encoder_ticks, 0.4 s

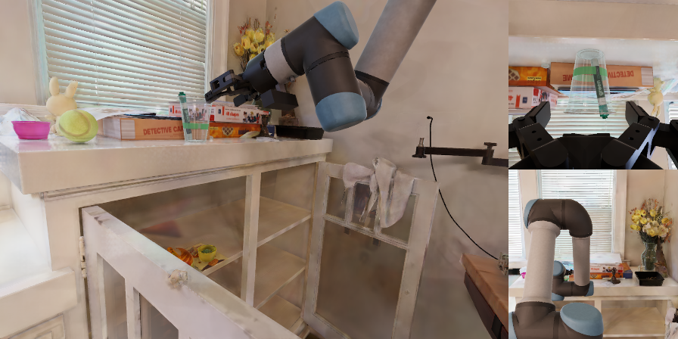R joints -193 -48 116 -225 -90 180, 707 -29 106, 89 -21 -41, 23 97 -1, 85. Camera 384 488 63, 40 -90 -19, -91 -42 6
-150,1500,3372,-507,1020,4091,85

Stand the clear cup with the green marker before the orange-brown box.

done
